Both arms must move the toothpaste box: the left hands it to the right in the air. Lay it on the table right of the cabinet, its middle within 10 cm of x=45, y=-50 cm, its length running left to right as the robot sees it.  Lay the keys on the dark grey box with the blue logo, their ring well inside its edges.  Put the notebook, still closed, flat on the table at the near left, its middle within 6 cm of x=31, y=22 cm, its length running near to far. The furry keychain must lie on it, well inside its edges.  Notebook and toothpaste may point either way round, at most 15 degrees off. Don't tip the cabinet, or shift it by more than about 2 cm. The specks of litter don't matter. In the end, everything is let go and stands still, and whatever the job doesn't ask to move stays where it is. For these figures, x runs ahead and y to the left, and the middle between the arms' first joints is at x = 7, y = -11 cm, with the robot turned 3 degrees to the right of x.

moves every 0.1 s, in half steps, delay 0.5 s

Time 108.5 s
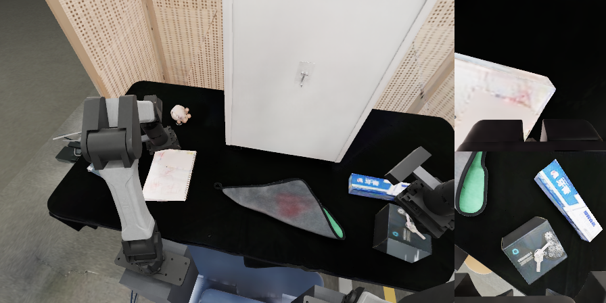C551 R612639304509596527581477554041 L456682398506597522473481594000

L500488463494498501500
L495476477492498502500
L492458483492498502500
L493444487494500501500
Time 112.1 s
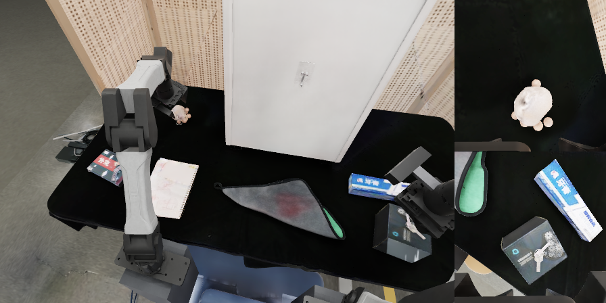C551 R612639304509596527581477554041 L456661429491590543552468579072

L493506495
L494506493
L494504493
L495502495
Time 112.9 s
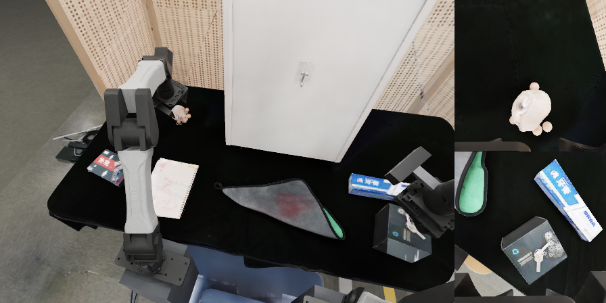C551 R612639304509596527581477554041 L456662430490590542554469578072

hold
hold
L495512515500508502500
L490524529501514506500
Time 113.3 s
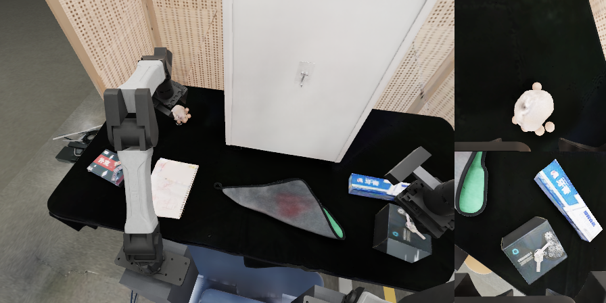C551 R612639304509596527581477554041 L455662430490591541553470579072

L488542536501514506500
L491550531499512504500
L495538524500508502500
L500526525504506499500
L501514524506504499500
L502510526508502498500
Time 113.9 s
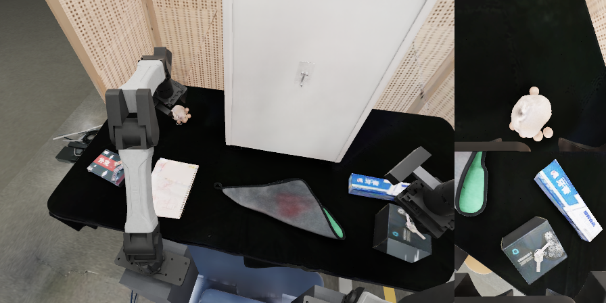C551 R612639304509596527581477554041 L454663432490590542555470578072

L501510522508502498500
L502512518505502497500
L502514516
L502518516
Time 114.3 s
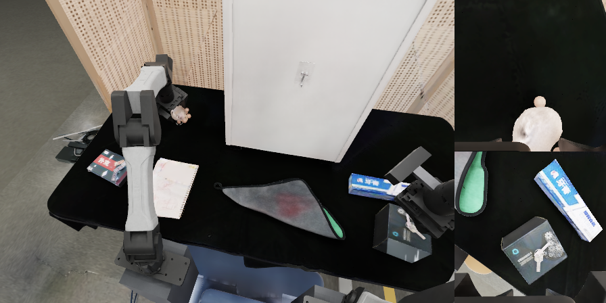C551 R612639304509596527581477554041 L453672434490591539559474576072

L501516514
L501514512
L503510512
L503504512
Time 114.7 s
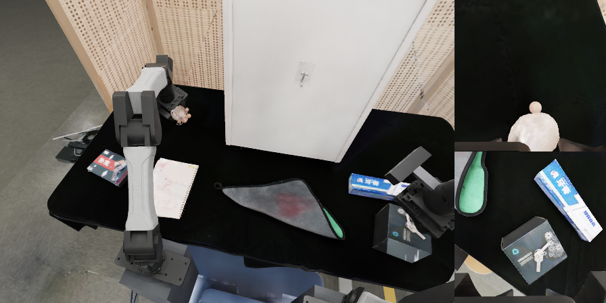C551 R612639304509596527581477554041 L452673437490591541559473576072

L505500511
L505498511
L505496511
L505498511
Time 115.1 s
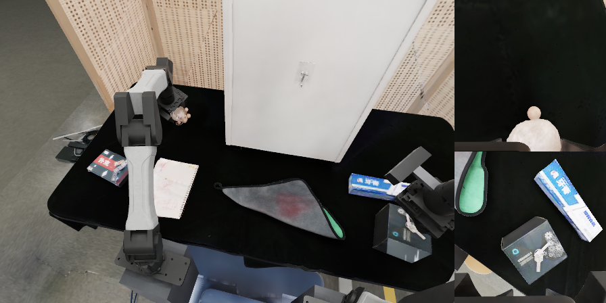C551 R612639304509596527581477554041 L452676437490591540559473576072

L504498507
L503500505
hold
hold
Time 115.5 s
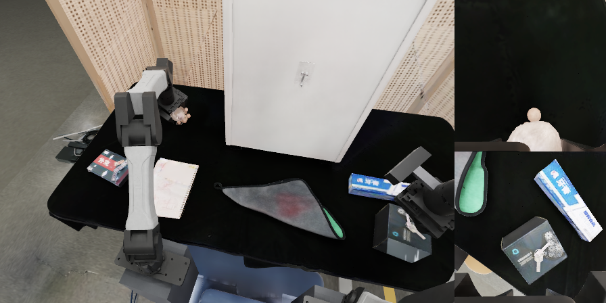C551 R612639304509596527581477554041 L452677438490591540559473576072

hold
hold
L500500498498500500460
L500500498498500500460
